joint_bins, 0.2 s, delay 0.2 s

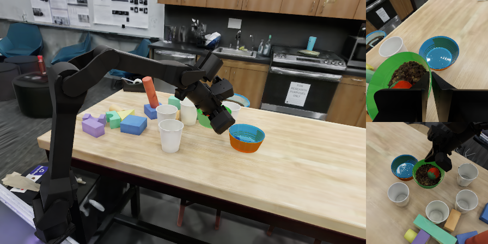R joints -26 104 86 -24 2 20, 462 -227 115, 66 -36 -67, -63 -74 -22, 1. Camera -192 -419 443, 79 40 -47, 48 -87 6

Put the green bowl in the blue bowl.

114 151 160 119 118 120 0
